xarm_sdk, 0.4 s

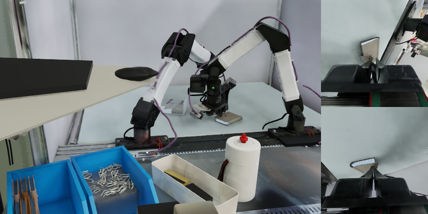R 182 -52 31, 29 -14 -95, 85 49 19, 0. L 209 -90 52, -46 -54 -71, -61 -39 69, 10. Camera -1033 393 534, 93 -14 -35, -15 -99 0
right.set_servo_cartesian([181.9, -51.8, 31.2, 168.8, 14.9, 116.9])
right.set_gripper_position(0)
left.set_servo_cartesian([209.2, -90.0, 52.1, 135.8, -8.5, -48.9])
left.set_gripper_position(99)

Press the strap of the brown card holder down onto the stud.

right.set_servo_cartesian([172.6, -57.2, 19.3, 172.1, 13.9, 117.6])
left.set_servo_cartesian([227.8, -75.4, 32.3, 146.9, -8.3, -50.2])
left.set_gripper_position(211)
